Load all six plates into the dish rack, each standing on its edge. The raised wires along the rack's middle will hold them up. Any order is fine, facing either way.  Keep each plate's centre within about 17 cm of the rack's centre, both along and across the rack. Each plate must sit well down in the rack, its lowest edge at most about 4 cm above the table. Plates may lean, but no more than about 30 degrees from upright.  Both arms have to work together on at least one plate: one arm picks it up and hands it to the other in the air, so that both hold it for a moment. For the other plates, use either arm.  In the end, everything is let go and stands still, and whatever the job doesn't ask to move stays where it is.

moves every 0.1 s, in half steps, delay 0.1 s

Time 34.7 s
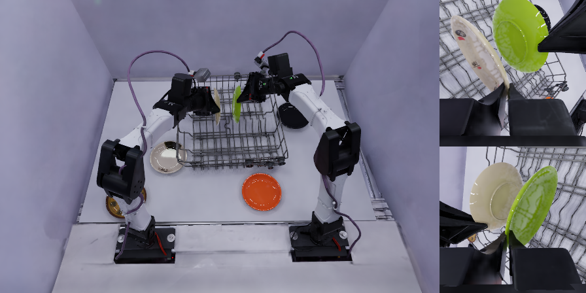C560 R518689408430558542570565529005 L499693402567548557574450455006

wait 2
R504508502497500500496 L500510503497498500495
R508520506496502498496 L501516504496498501495
R506538508492502496496 L501534507491498502495
R505554509489502496496 L501548507488498505495
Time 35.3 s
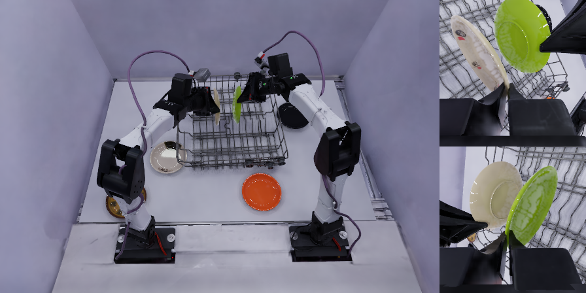C560 R518689408430558542571565529005 L499694402566549557575450456006

R505570509485502494496 L501556507487498503495
R505584512482502494496 L500558506485498504495
R506596513479502494496 L498550504487500503495
R506606513478502492496 L497546503488500502495
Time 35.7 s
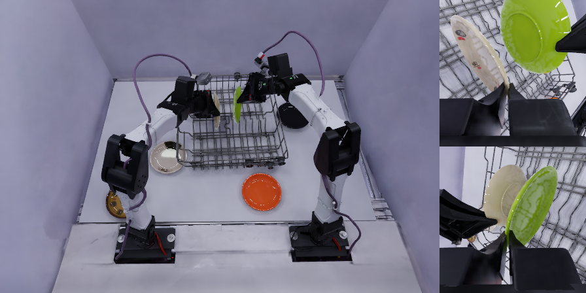C560 R518691408430559541571565528005 L499702403565554553576449460006

R505598512479502494496 L498538501491500502495
R505588509482502494496 L498528501493500501495
R505576506483500496496 L498520501
R505568506486500496496 L498516501
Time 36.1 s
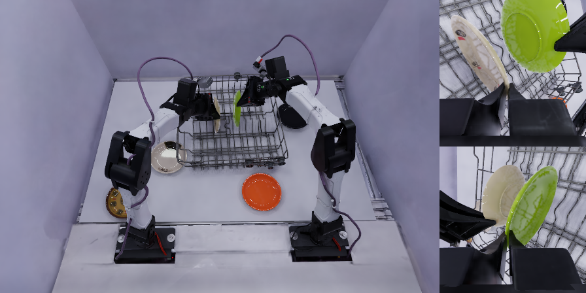C560 R518696409431562539572565525005 L499706404564557552577449461006

R504566505486500496496 L497512500
R504562505486500496496 L497508500
R503560503487500497496 L497508500
R503558503487500497496 L497508500
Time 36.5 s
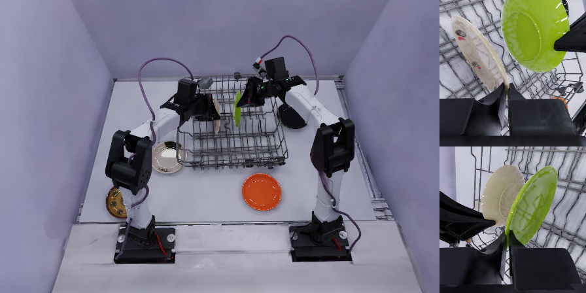C560 R519697409432562538572565524005 L499707404564557551577449462006

R503558503487500497524 L497508500497500500523
R504552502489500496524 L497508500497500500523
R504536499492500499521 L497504497497500500521
R505514496 L496502495
